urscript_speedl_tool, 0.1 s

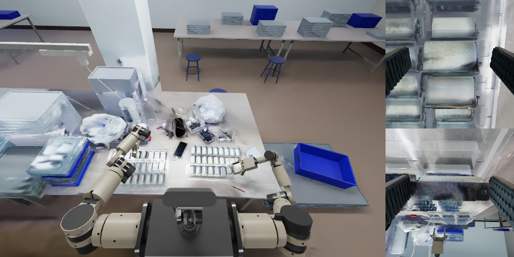R 332 1114 555, -71 70 5, -5 2 -100, 72. L -435 1087 672, -20 98 0, -2 0 100, 75. Camera 1184, 1 76 65, 100 -2 0

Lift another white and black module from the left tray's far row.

speedl(in_tool([0.038, 0.000, 0.039, 0.00, 0.08, 0.02]), a=5) # right
rq_move(38) # right
speedl(in_tool([0.003, 0.002, 0.075, 0.00, 0.00, 0.00]), a=5) # left
rq_move(0) # left
